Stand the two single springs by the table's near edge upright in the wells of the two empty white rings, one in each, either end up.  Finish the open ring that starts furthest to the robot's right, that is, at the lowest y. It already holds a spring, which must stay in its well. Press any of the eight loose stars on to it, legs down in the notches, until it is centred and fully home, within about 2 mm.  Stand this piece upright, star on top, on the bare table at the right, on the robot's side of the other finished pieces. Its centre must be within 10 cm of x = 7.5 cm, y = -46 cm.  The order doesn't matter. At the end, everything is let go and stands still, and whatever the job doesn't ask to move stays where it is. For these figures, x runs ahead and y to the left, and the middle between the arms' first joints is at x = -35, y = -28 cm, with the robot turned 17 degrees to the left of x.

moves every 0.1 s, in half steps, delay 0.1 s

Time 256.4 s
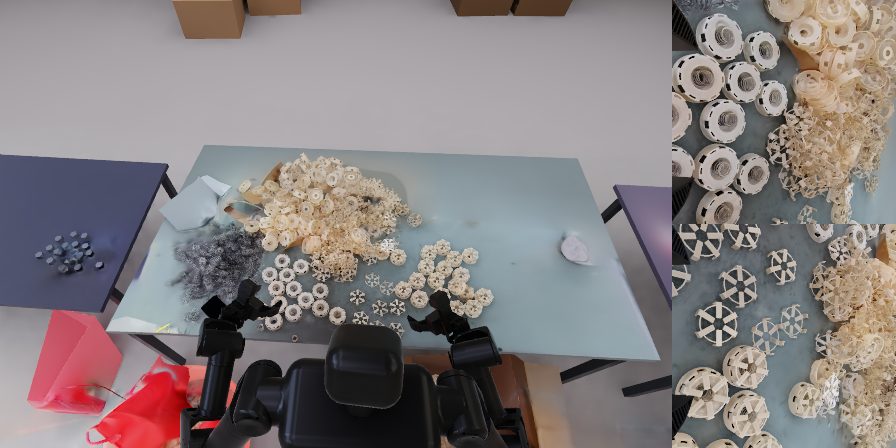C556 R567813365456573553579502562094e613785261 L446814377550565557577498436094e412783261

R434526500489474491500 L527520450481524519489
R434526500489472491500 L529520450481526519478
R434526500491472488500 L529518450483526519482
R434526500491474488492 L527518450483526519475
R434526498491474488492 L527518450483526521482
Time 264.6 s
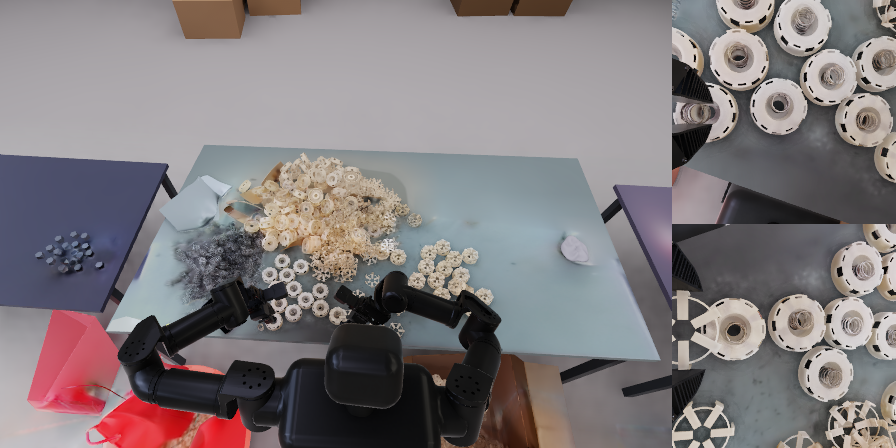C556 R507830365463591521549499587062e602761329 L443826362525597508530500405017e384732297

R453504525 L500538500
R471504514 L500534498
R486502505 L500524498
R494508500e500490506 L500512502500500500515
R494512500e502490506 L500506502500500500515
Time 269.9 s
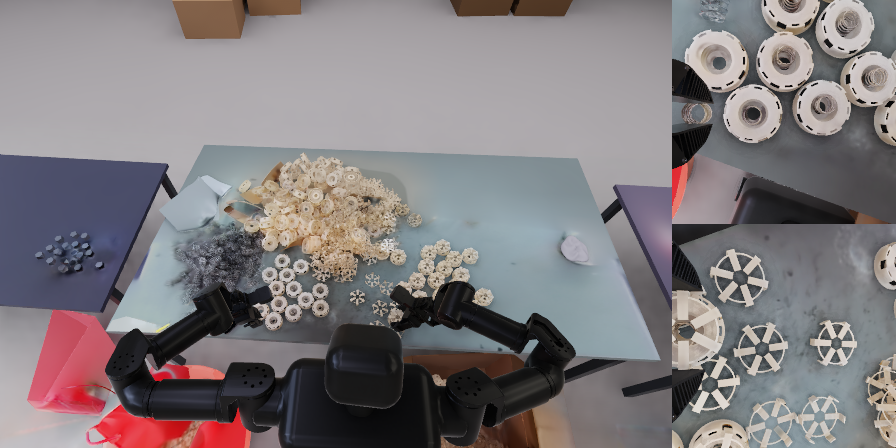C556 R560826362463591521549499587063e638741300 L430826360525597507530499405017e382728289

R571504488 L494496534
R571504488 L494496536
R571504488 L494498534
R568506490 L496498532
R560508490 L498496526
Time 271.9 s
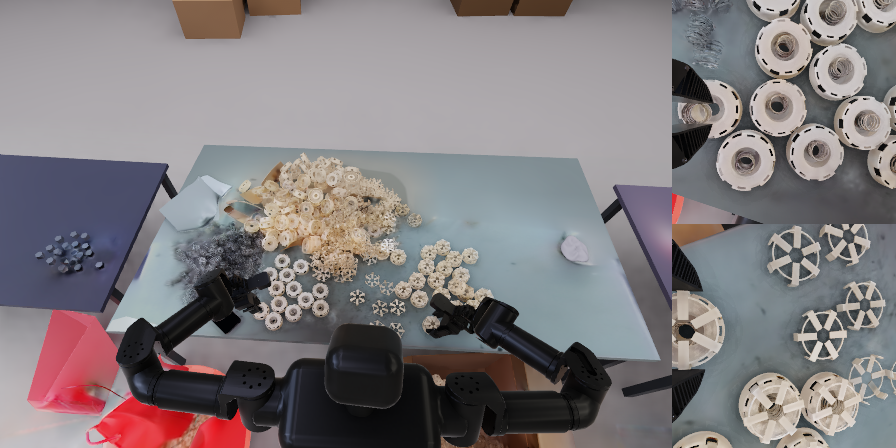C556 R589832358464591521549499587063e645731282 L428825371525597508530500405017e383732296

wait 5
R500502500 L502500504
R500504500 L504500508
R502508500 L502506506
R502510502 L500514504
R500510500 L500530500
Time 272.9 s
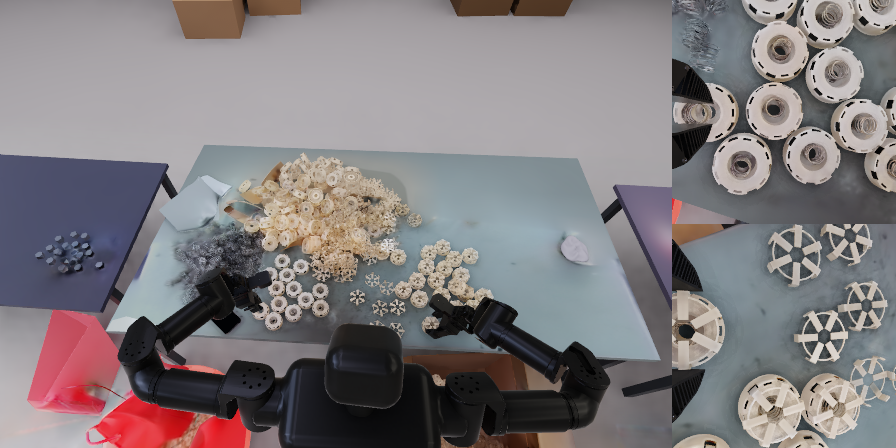C556 R589833358464591521549499587063e645732282 L429826373525597508530500405017e384732297

R500510500 L500542496
R500508500 L500536494
R500506500 L500526496
R500504502500500500517 L500514498500500500515
R502504500500500500517 L500508496500500500515
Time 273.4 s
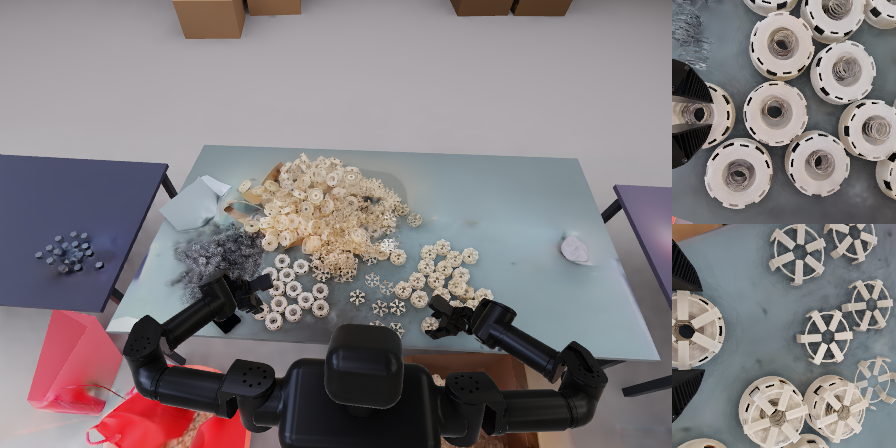C556 R589835358464591521549499587068e645732283 L429833373525597508530500405023e384734299

R502490500500500500513 L498494496500500500512
R502480500500500500506 L498484496498500500505
R502456504 L500460498500500500530
R502440504 L502444502502500500529
R500446506 L500452502502500500522
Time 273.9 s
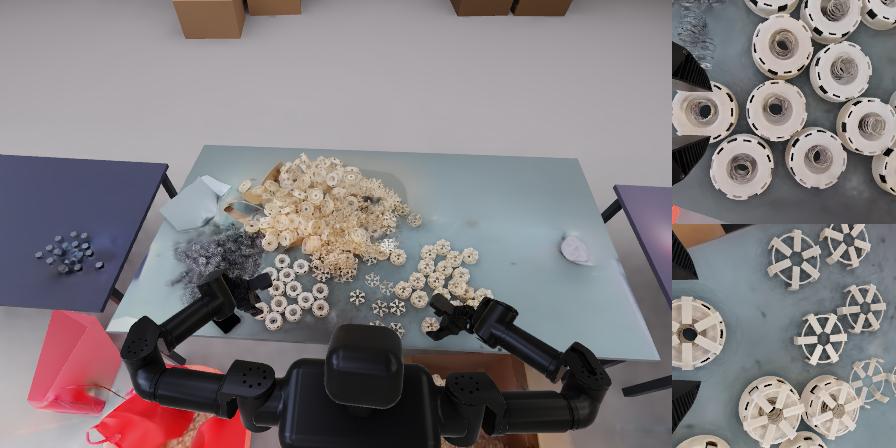C556 R589828357464591521549500587078e645731281 L428826373525597508530500405051e384733298

R500462504 L502466502500500500509
R502482502 L502484498
R502492504 L502494500
R502496502
R502496502
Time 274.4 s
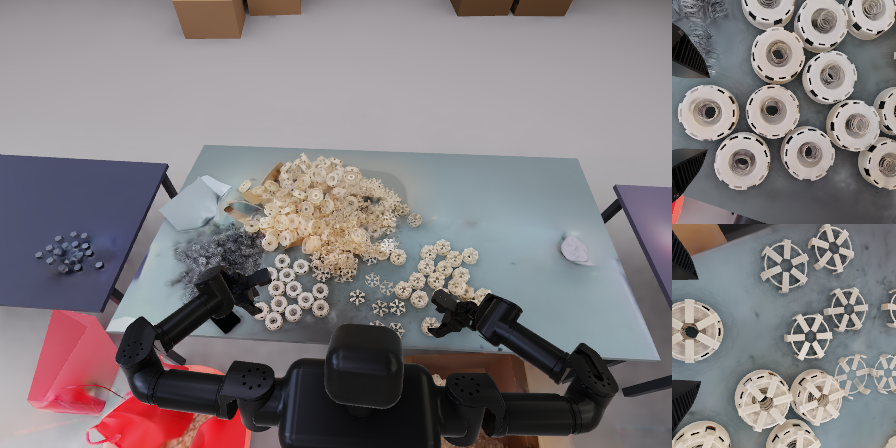C556 R589824358464591521549499587078e645729280 L429822373525597508530500405059e383731296

R502496502
hold
hold
hold
hold
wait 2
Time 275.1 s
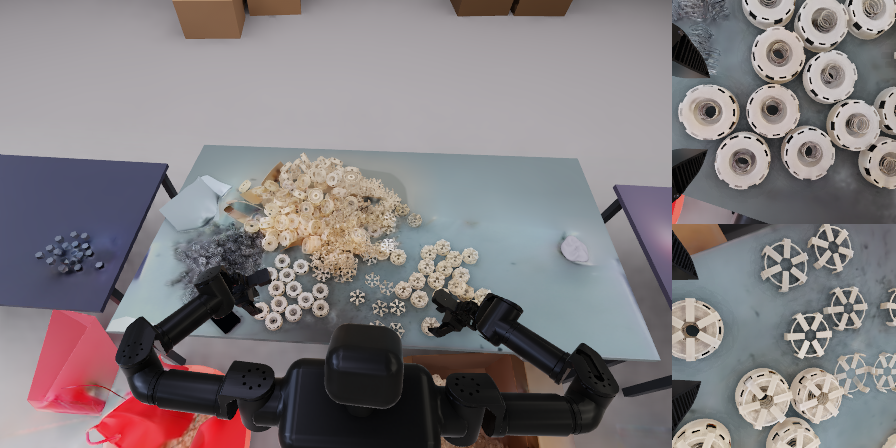C556 R589824358464591521549499587078e645728280 L429822373525597508530500405059e383731296

hold
hold
hold
hold
hold
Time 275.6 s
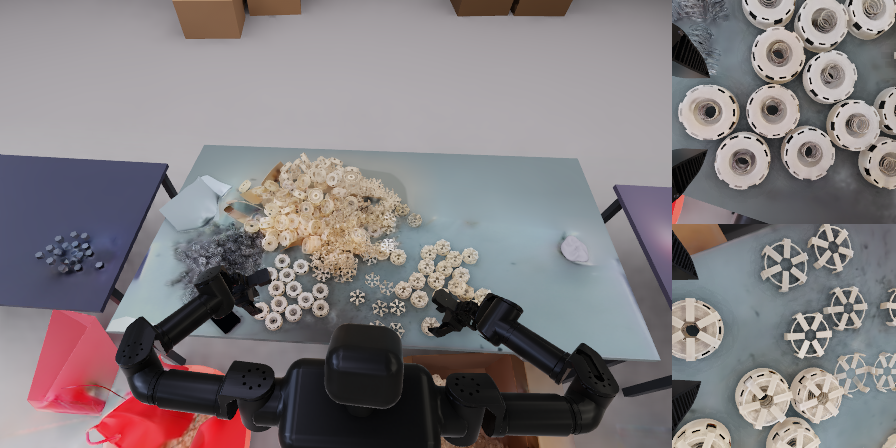C556 R589824358464591521549499587078e645728280 L429822373525597508530500405059e383731296

hold
hold
hold
hold
hold
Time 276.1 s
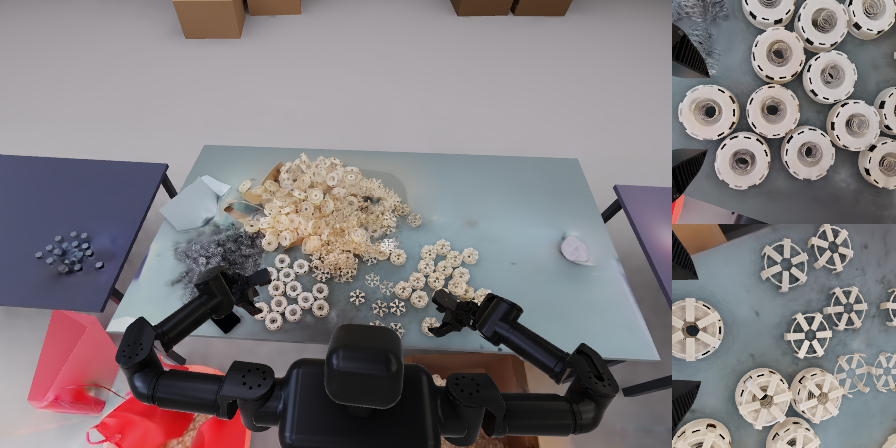C556 R589824358464591521549499587078e645728280 L429822373525597508530500405059e383731296

done
